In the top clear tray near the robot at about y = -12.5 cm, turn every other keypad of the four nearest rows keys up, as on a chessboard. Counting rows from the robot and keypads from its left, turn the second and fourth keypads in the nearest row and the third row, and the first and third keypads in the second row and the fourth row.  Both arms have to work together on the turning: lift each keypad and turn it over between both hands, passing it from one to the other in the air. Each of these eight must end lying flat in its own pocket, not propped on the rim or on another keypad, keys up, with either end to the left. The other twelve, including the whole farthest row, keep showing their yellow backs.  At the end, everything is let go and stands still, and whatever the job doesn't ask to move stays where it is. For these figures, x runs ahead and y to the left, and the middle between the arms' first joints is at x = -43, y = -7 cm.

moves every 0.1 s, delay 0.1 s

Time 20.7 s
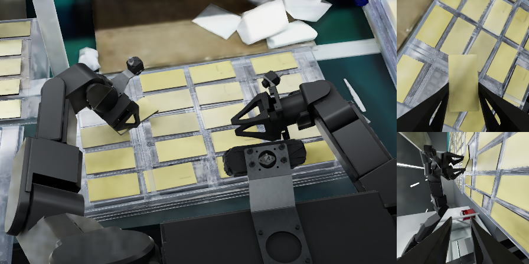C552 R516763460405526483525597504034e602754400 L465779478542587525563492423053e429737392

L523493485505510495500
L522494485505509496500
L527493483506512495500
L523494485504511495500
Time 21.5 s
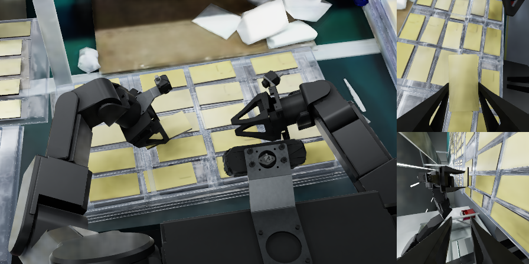C552 R516763460405526483525597504034e602754400 L483776465559579519535495407053e431742387

L524487488504510495500
L522487488504509496500
L519491490503507497500
L513494492502505497500
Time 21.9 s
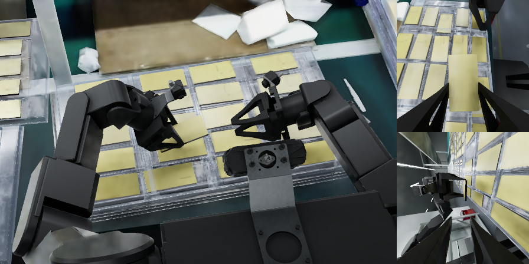C552 R516763460405526483525597504034e602754400 L491772462564575515525498403053e432743387

L515489491501504497500
L520483487502505497500
L515487490503505498500
L507494495502503499500e496497500
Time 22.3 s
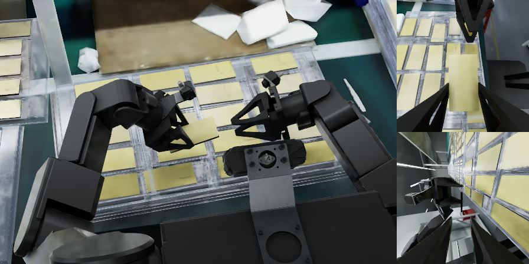C552 R516763460405526483525597504034e602754400 L496768458568573512519499402053e432744387

L503498498e496497501
L499499499
L498497500
L498497500
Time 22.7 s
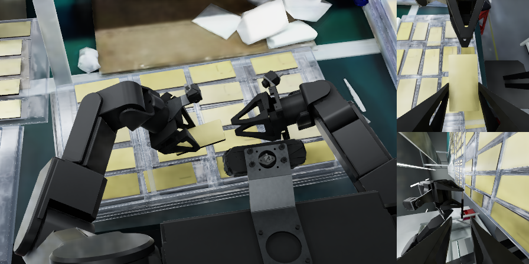C552 R516763460405526483525597504034e602754400 L498768457568573511517499402053e433744387

L497497500
L497499500
L497499500
L498500501
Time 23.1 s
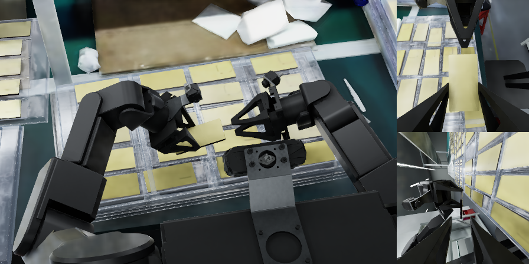C552 R516763460405526483525597504034e602754400 L498768457568573512517500402053e432744387

hold
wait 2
R489503499
R479506498
R480505497
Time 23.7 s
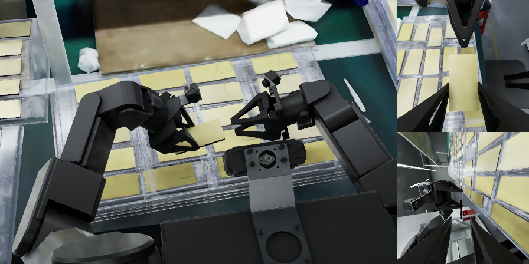C552 R514763460405526484525597504034e601754400 L498768457568573512517500402053e432744387

R478505495e493497507
R481505498e496495508
R484506497
R490505499
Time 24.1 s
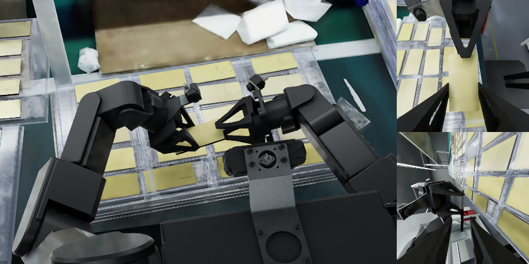C552 R508765459405525484525597504034e599754402 L498768457568573512517500402053e432744387

R493503499500500500465
R493501499500499500465
R494501498500499500479
R494501499
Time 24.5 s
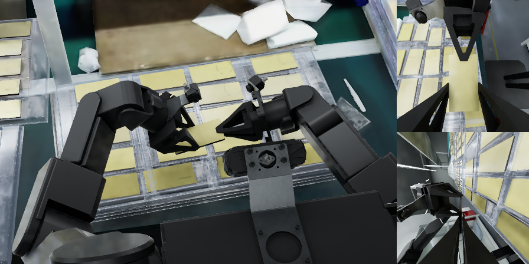C552 R508765459405525484525597504004e598754402 L497768457568573512518500402053e432743387

R494501498
R494501498
R495501498 L500499500500500500540
R495500499 L501499500500500499540
R497500500 L501499500500500499532
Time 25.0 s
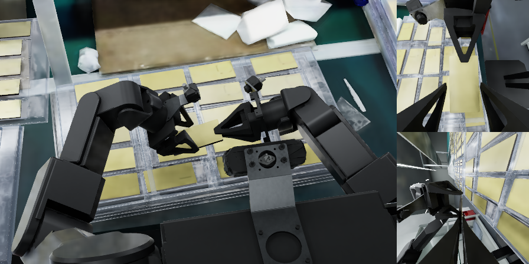C552 R506766458405525483525597504004e598754402 L497768457568573512518500402084e432743387

R501499502 L501500499499500500512
R502500502
R502500501
R502500501
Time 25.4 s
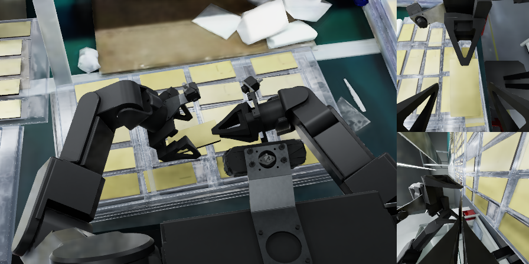C552 R506765458405525483525597505004e597754402 L497767457568572512518499402095e432743388

R502500501
R501500501522495504496 L499501499500500502500
R501500501543489508496 L498500499499500504500
R501506499545487507496 L497499499499500505500
R502509501544488506496 L495498500500500506500e490488504
R502505503545488507496 L494498499500500505500e488487504
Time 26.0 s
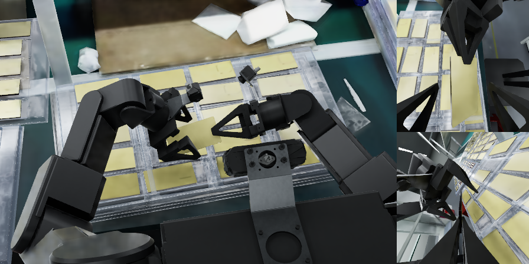C552 R506765458405526483503562578004e595752405 L497768457563577510519498402095e431741389

R502505504545488507496 L492499498500501506500
R500503504544488509496 L494499498500501506500
R498496507543489512496 L496499499500501506500
R497487510543490515496 L498499499500500503500
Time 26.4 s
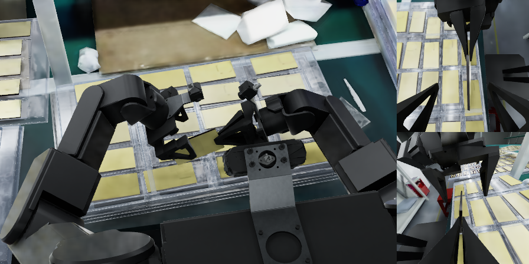C552 R506770457407531482484509598004e594749409 L495768457558581509518499402095e428738390

R500483506551486515496 L498500500e491490502
R507486498565480510496e555460521 L499503499e491490502
R511491486568475506496e550466514 L494504499
R502498478554478504496 L498501500
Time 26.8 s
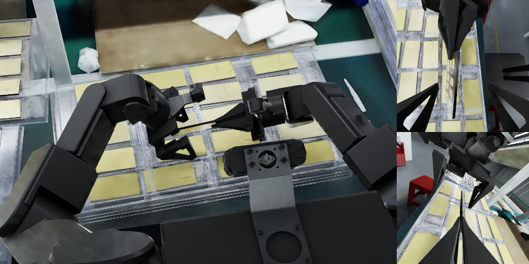C552 R508765463404526488472428563004e601743412 L495768457557581510518499402095e427736391

R492501484549483506496 L499502499
R494501484546483508496
R501505488545485507496
R504509492524493503496
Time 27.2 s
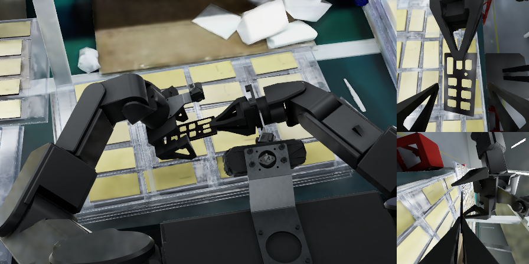C552 R504762460404525485475403497004e605740413 L495768457558581510518499402095e426735391

R503510495
R503508496
R503506497
R503505496
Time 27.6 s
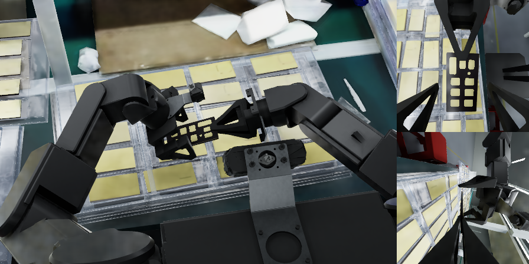C552 R505764460405526485475403493004e606741412 L495768457557581510518499402095e426735391

R503505496
R502505497
R500502498
hold
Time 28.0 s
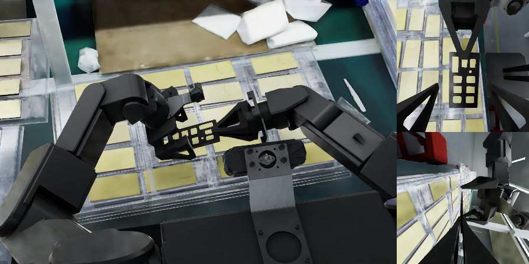C552 R505765459405526484475403495004e606741412 L495768457557582510518499402095e426735391

hold
L500499500500500500460
L500499500500500500460
L501500500500500500465
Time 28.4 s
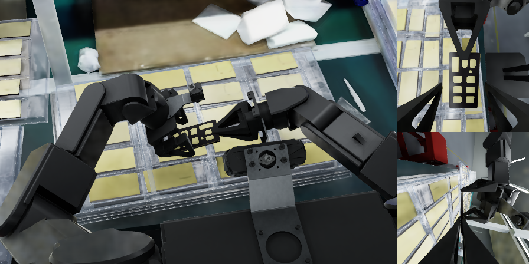C552 R505765459405526484475403495004e606741412 L495768457557582510518499402060e426735391

L501500500500500500486
L500500500500500500494
L500500500500500500494
L500500500500500500494
R500500499500499500532 L501500500500500500504
R500500499500499500532
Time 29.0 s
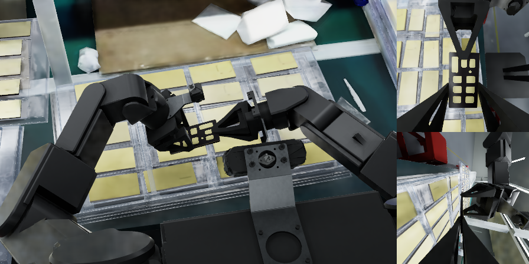C552 R505765459405526484475403495011e606741412 L495768457557582510518499402053e426735391

R500500500500500500524
R500500501500500500506
hold
hold
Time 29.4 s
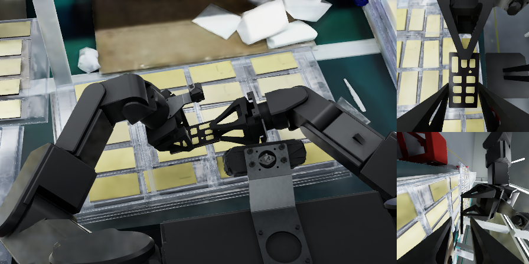C552 R506765459405526484475403495034e607741412 L495768457557582510518499402053e426735391

hold
R507498502
R513496503
R521494505 L490500501
R524491505 L480501502
R520490504 L468503512501498502500
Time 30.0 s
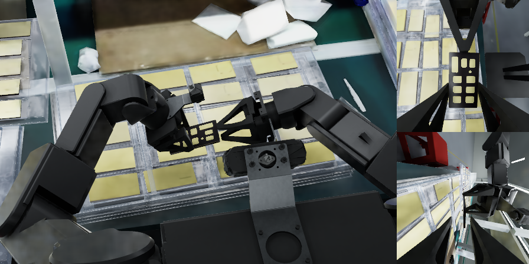C552 R512765459405527483473404496034e610740411 L493768456557581509516500401053e425734391

R514488502501500501500 L461503521502496505500
R509489501 L467501522502495504500
R505491501 L468499524503495503500
R503492501 L466502525503495504500
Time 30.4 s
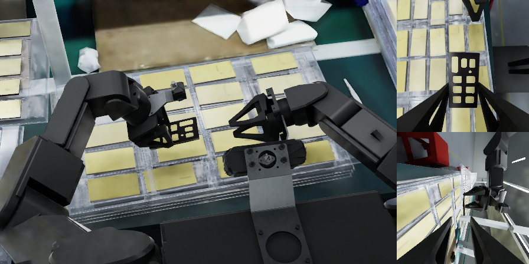C552 R515764460405527483473404497034e613738410 L482771463551585514517506402053e423731392

R501493501 L466501525503494504500
R501493501 L469499526503495504500
R501493501 L470501526503496504500e497479512
R502493501 L472500526503495503500e497477512
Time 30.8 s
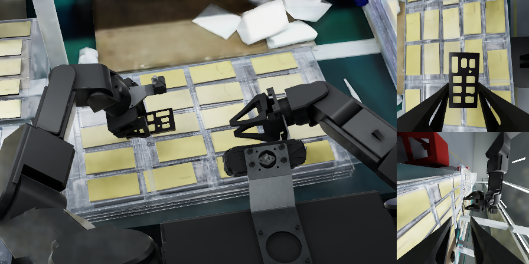C552 R515763460405527483474404496034e613738410 L470772473545587521521513403053e423726395

R502495501 L469502524503496506500
R501498501 L467506522502496505500
L469506520502495505500
L470505522502495505500
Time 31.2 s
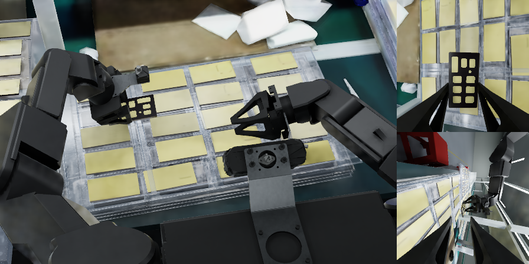C552 R516762460405526483474403496034e613738410 L457774483536589529523521405053e423716401

L472507523503497505500
L471507522502496506500
L484512516500498503500
L493516512
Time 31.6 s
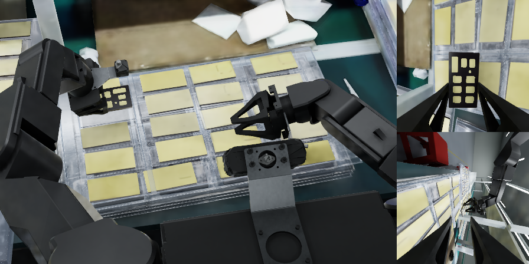C552 R516762460405526483474403495034e613738410 L447777491530589533524527407053e426709406

L493518507
L494516501498498501500
L496513498
L501511497
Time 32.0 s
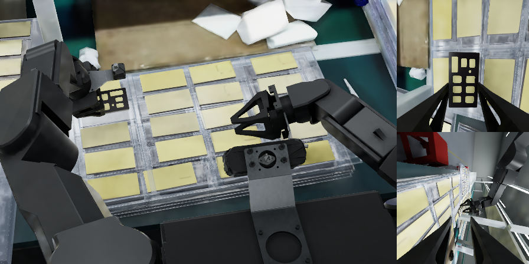C552 R516762460405526483474403495034e613738410 L445781492529590533525527407053e430706410

L501510497
L502512496
L502513495
L504512495
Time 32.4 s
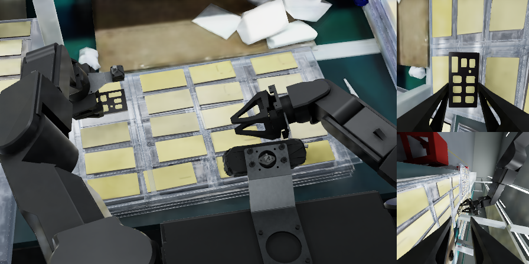C552 R516762460405526483474403495034e613738410 L444783492529590534525527407053e431707410

L505511496
L504508497
L504506498
L504505499
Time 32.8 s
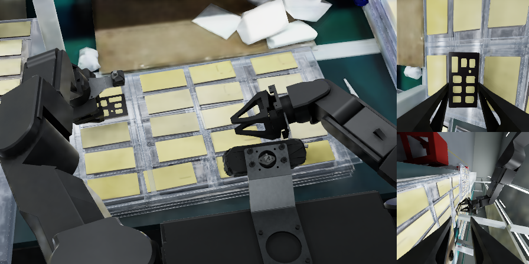C552 R516762460405526483474403495034e613738410 L444785491529590533525526407053e431708409

L503504499
L504504499
L504503499
L504503499
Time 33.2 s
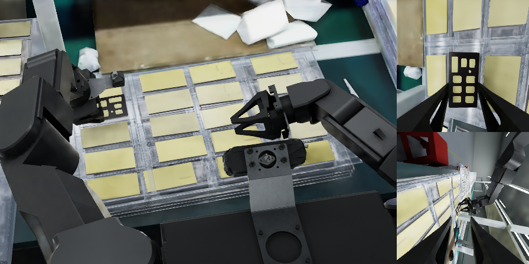C552 R516762460405526483474403495034e613738410 L445785491529590533525526407053e431708409

L504503499
L503503499
L501502499
hold
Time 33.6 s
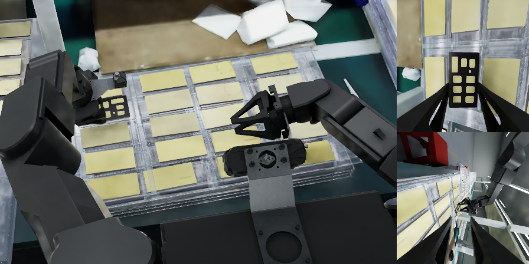C552 R516762460405526483474403495034e613738410 L446786490529590533525526407053e431709409

hold
hold
L500500500500499500514
L500500500500499500508
hold
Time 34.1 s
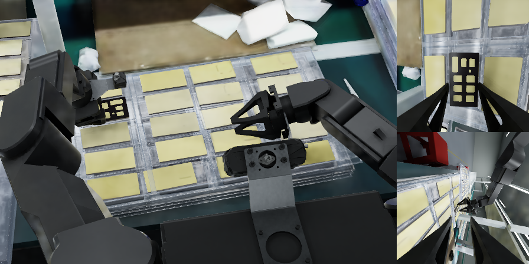C552 R516762460405526483474403495034e613738410 L445786491527590534525527407061e431709409

L501501498
L500501498
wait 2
L509497500501502494500
L517494501503503488500
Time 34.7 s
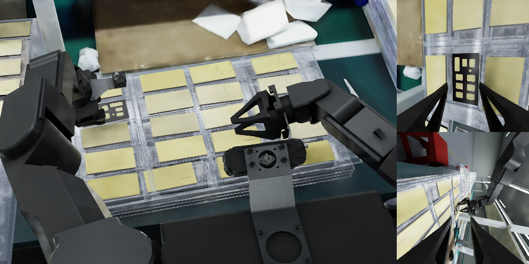C552 R516762460405526483474403495034e613738410 L447786491532589533525526407060e431709409

L508489504502501494500
L500484505
L504478506501500500500
L511474506501501498500
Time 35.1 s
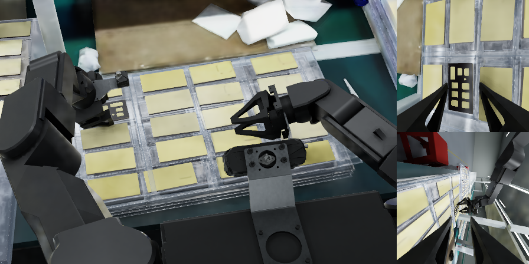C552 R516762460405526483474403495034e613738410 L452784489539587530525521406060e431709409

L522475505500501497510
L527481504498500497510
L530486504499501496506
L535490503498501496500
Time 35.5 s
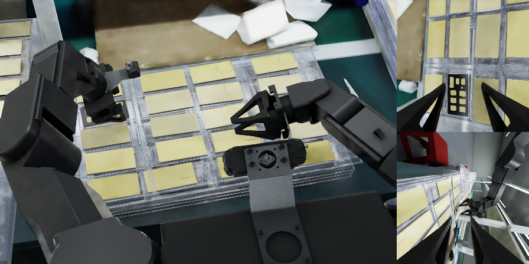C552 R516762460405526483474403495034e613738410 L460779489541587526527516405069e433710410

L541491501497502495500
L541494500497502495500
L539497499496501495500
L538497498495501495500
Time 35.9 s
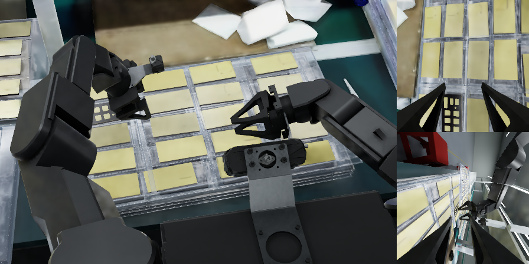C552 R516762460405526483474403495034e613738410 L474777487547586520524509403069e437712412

L535498498495500496500
L530502500497500497500
L523507500498500497500
L515509499497500499500
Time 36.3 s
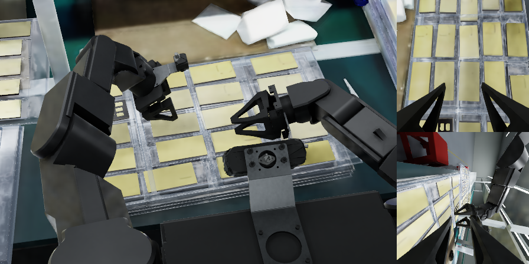C552 R516762460405526483474403495034e613738410 L488778486554583514523501403069e444713414

L506506500
L500506501
L498507501
L497507501
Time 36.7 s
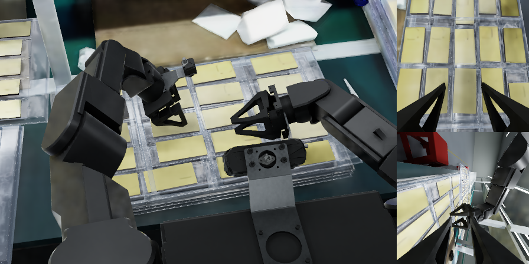C552 R516762460405526483474403495034e613738410 L490781485554583512523499403069e447713415

L498507500
L498508499500499502494
L499508499501499502494
L500506499
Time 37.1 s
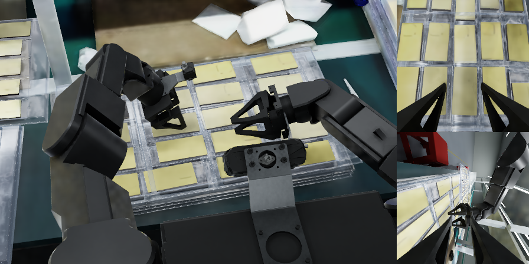C552 R516762460405526483474403495034e613738410 L490785483552585512524499403063e447715414

L500503500e500499501
L498499504e501494503
L489502502501501505500
L492496506
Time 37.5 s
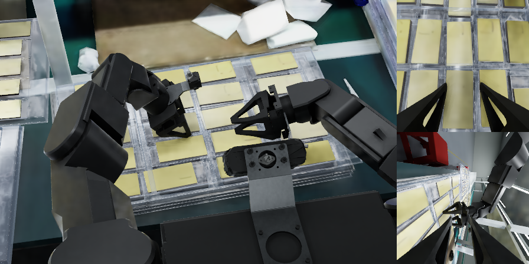C552 R516762460405526483474403495034e613738410 L492787482554583511523498403063e448716414

L493494507
L492495506
L493495506
L495494506
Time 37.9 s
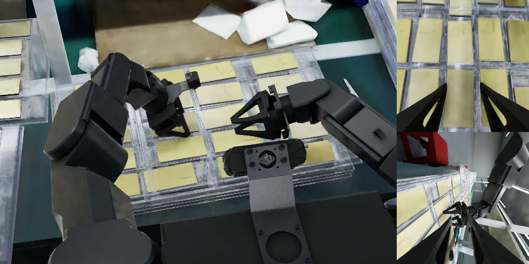C552 R516762460405526483474403495034e613738410 L492787482554584511523498403063e448716414

L495495505
L496496504
L496499502
L497500501
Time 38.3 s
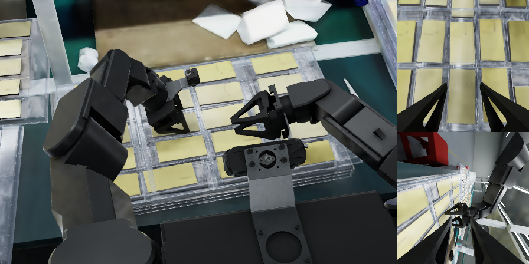C552 R516762460405526483474403495034e613738410 L491786484553584512523500403063e448715414

L498501500
L497501500
L498501500
hold
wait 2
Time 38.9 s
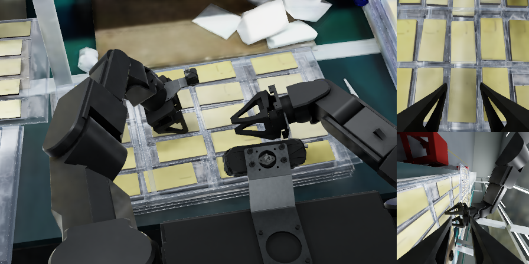C552 R516762460405526483474403495034e613738410 L490786484552584513523500403063e448715414

hold
L499500500
L498501500500500501500
L496503499499500503500
L494503499499500504500
L495503499499500504500
L496503499499500504500
L496503499499500504500
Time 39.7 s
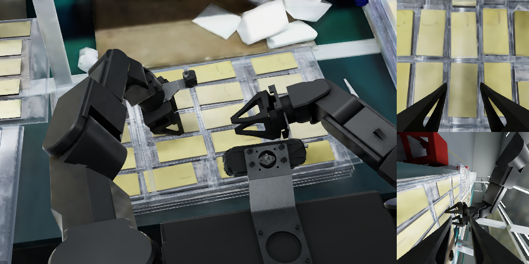C552 R516762460405526483474403495034e613738410 L487788483546588511524500403063e448714415

L497503499499500503500
L497502498499501503500
L497503497499501504500
L496504496499501505500
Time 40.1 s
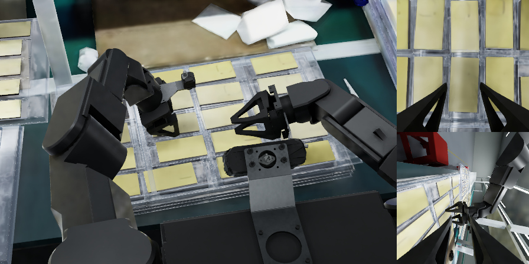C552 R516762460405526483474403495034e613738410 L484788483540591510524501403063e448714415

L498504495498501504500
L498503496
L498504496499500501500
L497505495498500502500
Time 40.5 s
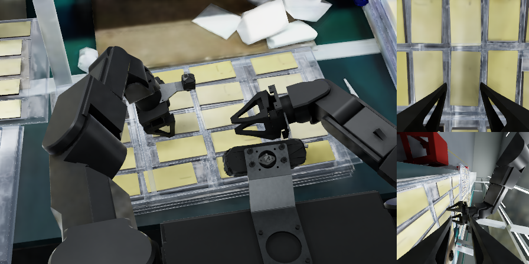C552 R516762460405526483474403495034e613738410 L482789483535593509523501403063e447714415

L499504495
L502503497
L500500500500500500500
hold
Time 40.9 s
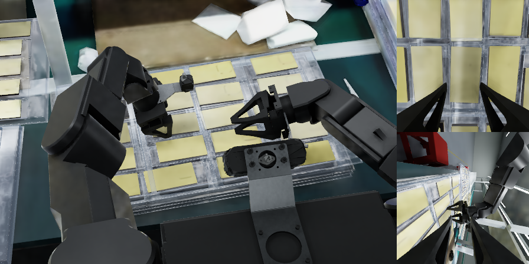C552 R516762460405526483474403495034e613738410 L481789483535593509524501403063e447713415

L501502499
L502502498
L501503498
L502502498
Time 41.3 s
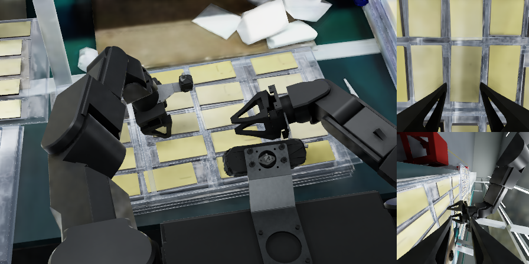C552 R516762460405526483474403495034e613738410 L481789483534594509524501403063e447713415

L502503497
L506501499500500497500
L509497501501500495500
L509497501501500495500
L509497501501501495500
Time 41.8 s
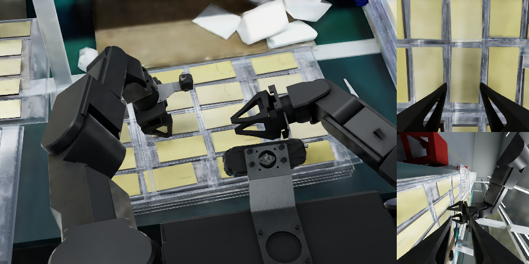C552 R516762460405526483474403495034e613738410 L483788483539592510524501403063e447713415

L508497501501500495500
L508497501501500495500
L509497501501500494500
L506498501501500496500
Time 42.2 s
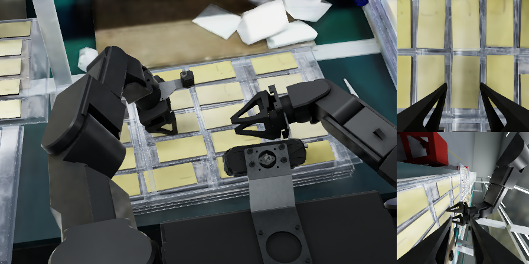C552 R516762460405526483474403495034e613738410 L485787484544589511523501403063e447713415

L504499498500501498500
L503500495499502499500
L500501496499501501500
L496503497499500503500
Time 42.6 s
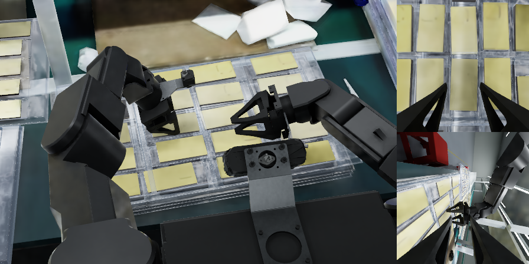C552 R516762460405526483474403495034e613738410 L485787483542590510522500403063e447713415

L497503498499500502500
L497504498499500502500e501498501
L496503498499500503500
L497503498
